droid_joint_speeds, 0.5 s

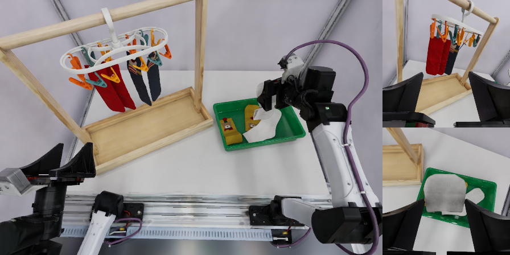R joints 0 70 74 -35 -21 -12, 356 -252 300, 80 36 -48, 41 -91 0, 77. L joints -13 -1 53 -35 -12 -13, 94 315 404, 95 0 33, -10 -95 29, 87. Camera -121 8 864, 51 2 -86, 2 -100 -1

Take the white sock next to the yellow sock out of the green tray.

[0.20, 0.08, 0.01, 0.03, 0.20, 0.14, 0.17, 0.00, 0.00, 0.00, 0.00, 0.00, 0.00, 0.00]
